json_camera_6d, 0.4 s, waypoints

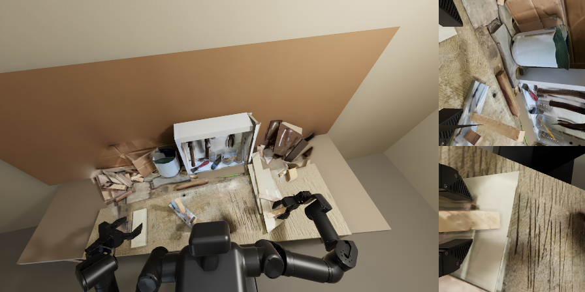R 388 456 1127, -42 68 61, -29 -73 62, 59. L -488 434 971, 29 -22 93, 95 20 -25, 108. Camera 1244, -3 -63 -77
{"right": {"position": [0.388, 0.456, 1.127], "rotation": [-0.861, -0.087, -0.501, -0.286, -0.732, 0.618], "gripper": 0.059}, "left": {"position": [-0.488, 0.434, 0.971], "rotation": [0.134, -0.954, -0.268, 0.947, 0.203, -0.248], "gripper": 0.108}}

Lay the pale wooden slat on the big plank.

{"right": {"position": [0.388, 0.455, 1.127], "rotation": [-0.861, -0.083, -0.502, -0.287, -0.735, 0.615], "gripper": 0.008}, "left": {"position": [-0.488, 0.434, 0.971], "rotation": [0.134, -0.954, -0.268, 0.947, 0.203, -0.248], "gripper": 0.108}}
